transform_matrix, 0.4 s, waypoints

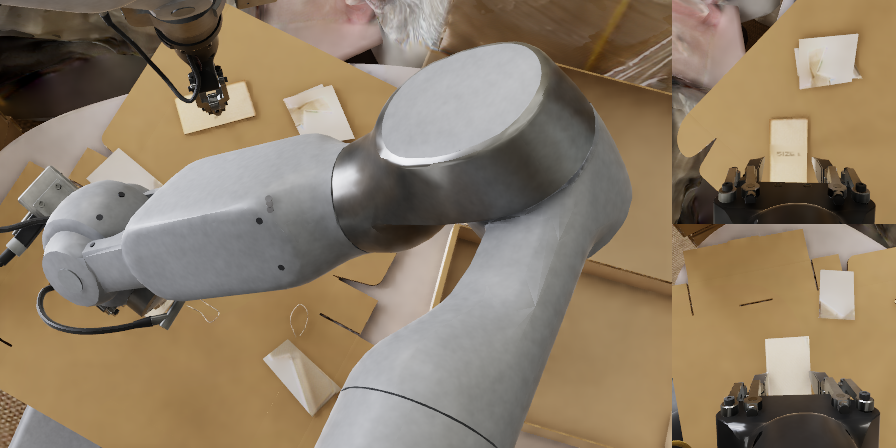R 273 91 103, 5 16 -99, 95 -30 0, 45. L 521 110 54, 0 -1 -100, -81 -59 1, 53. Camera 147 -187 1118, 25 9 -96, 35 -94 0
right matrix: 0.298 0.953 0.053 0.273 0.940 -0.303 0.160 0.091 0.168 0.002 -0.986 0.103; gripper: 0.045
left matrix: 0.592 -0.806 -0.003 0.521 -0.806 -0.592 -0.010 0.110 0.006 0.009 -1.000 0.054; gripper: 0.053

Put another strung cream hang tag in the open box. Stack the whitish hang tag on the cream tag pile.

right matrix: 0.299 0.953 0.053 0.274 0.939 -0.303 0.160 0.091 0.169 0.002 -0.986 0.103; gripper: 0.038
left matrix: 0.592 -0.806 0.000 0.519 -0.806 -0.592 -0.005 0.112 0.004 0.003 -1.000 0.017; gripper: 0.061
